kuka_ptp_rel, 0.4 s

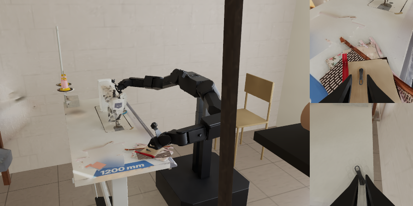R joints -19 66 -2 -47 -57 42 34, 557 -693 27, 82 2 -57, 3 -100 2, 11. L joints 57 -69 -59 70 71 -61 -25, 579 376 63, 41 -71 -57, -86 -50 0, 24. Torso joints 160. Base. Camera 1059 1638 805, -35 -87 -34, -93 37 0

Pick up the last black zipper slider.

R: PTP_REL {A1 0.00, A2 0.30, A3 -0.30, A4 -0.64, A5 -0.31, A6 0.00, A7 0.04}
R: GRIP(0.0)
L: GRIP(25.4)
